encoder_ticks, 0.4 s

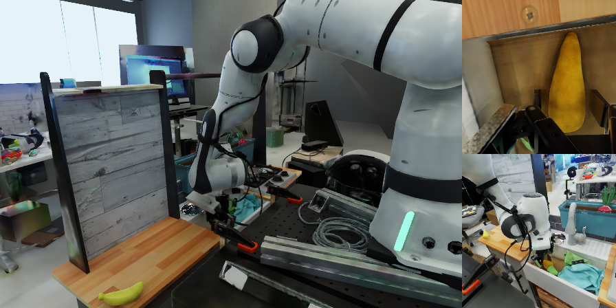R joints -4 71 -5 -96 23 166 68, 560 -118 -64, -1 1 -100, 99 -12 -1, 51. Camera 4 569 509, 57 -77 -29, -81 -59 0
1999,2853,1987,954,2314,3937,2820,51

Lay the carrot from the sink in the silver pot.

1997,2866,1989,965,2314,3947,2818,52
